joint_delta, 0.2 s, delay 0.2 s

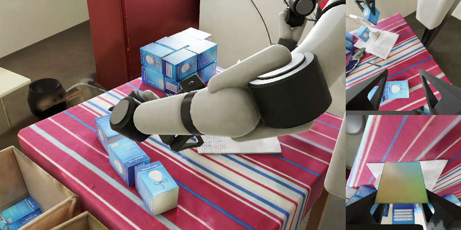R joints -88 71 -105 -112 -99 -43 1, 301 -252 146, 14 11 -98, -56 83 1, 66. L joints -53 84 -65 -100 32 -43 -82, 305 235 228, -31 -67 -68, -85 52 -12, 74. Camera -67 836 755, 47 -68 -56, -82 -57 0

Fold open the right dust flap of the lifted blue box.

R495465546474727516281497 L499494500496500504499499
